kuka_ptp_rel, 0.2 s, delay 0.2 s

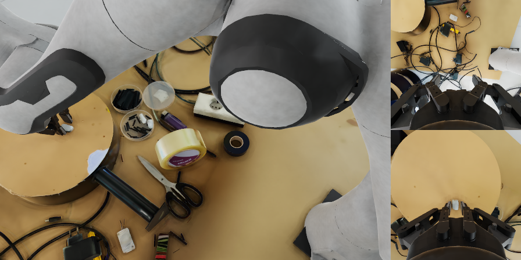R joints 18 36 5 -94 -4 130 -47, 635 -53 102, -1 0 -100, 45 -89 0, 26. L joints 1 -41 1 -153 1 112 46, 329 319 312, 0 0 -100, -100 -1 0, 85. Camera 151 0 750, 32 -35 -88, -74 -67 -1

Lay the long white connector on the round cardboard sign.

R: PTP_REL {A1 -1.17, A2 -4.39, A3 -0.13, A4 -5.10, A5 -0.57, A6 0.96, A7 -1.01}
R: GRIP(0.0)
